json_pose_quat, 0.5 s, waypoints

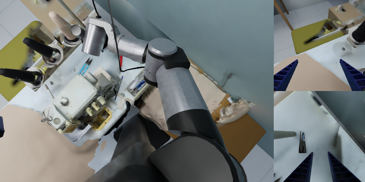R 505 -261 24, 33 -18 -93, -47 -88 1, 39. L 437 331 230, 78 -19 -60, -26 -97 -3, 103. Camera 169 -201 727, 2 -4 -100, -60 -80 2
{"right": {"position": [0.505, -0.261, 0.024], "rotation": [0.050, 0.953, -0.235, 0.185], "gripper": 0.039}, "left": {"position": [0.437, 0.331, 0.230], "rotation": [0.044, 0.885, -0.123, 0.446], "gripper": 0.103}}

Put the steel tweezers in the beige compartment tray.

{"right": {"position": [0.534, -0.234, 0.023], "rotation": [0.074, 0.926, -0.232, 0.288]}}
